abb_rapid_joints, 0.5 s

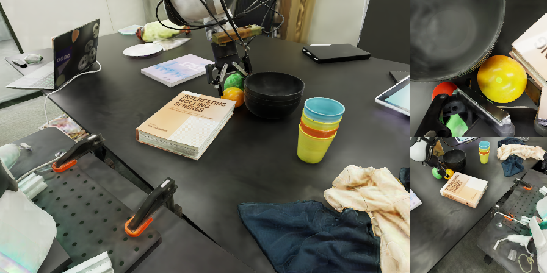R joints 2 59 17 -77 -40 115 -26, 659 86 43, -12 -38 -92, -88 47 -8, 83. Camera 53 -320 401, 60 53 -59, 65 -76 -2
MoveAbsJ [1.6,58.9,17.1,-77.2,-39.8,115.0,-25.5], vmax, fine, tool0;
g_MoveTo 83.5;

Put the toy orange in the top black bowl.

MoveAbsJ [1.3,59.1,16.6,-79.0,-40.0,117.2,-23.5], vmax, fine, tool0;
g_MoveTo 83.9;
